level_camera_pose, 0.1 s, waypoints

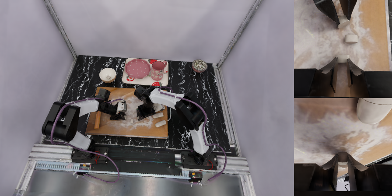R -23 901 388, -12 99 -9, 40 -3 -91, 18. L -118 891 389, 83 56 -5, -5 -1 -100, 18. Camera 934, 2 86 51, 100 -2 0
R494725347488599491540497409018 L470723347583556495495499400018

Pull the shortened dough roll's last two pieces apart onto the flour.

R493725347487599494539499408000 L470725346582557496495499400000
